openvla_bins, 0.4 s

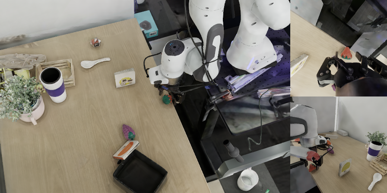R 102 8 1526, 0 52 85, 79 53 -32, 76. Camera 1328, 0 -52 -85

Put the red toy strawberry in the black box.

129 128 129 128 128 128 221
